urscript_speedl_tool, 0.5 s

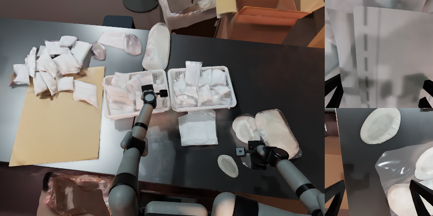R 447 1088 268, -2 100 -1, 5 1 100, 89. L -79 1176 652, -5 95 31, 15 32 -94, 89. Camera 1309, 0 89 45, 100 0 0

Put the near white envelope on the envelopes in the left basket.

speedl(in_tool([0.000, 0.000, 0.000, 0.00, 0.00, 0.00]), a=5) # right
rq_move(2) # right
speedl(in_tool([0.010, 0.000, -0.026, 0.00, 0.00, 0.00]), a=5) # left
rq_move(0) # left
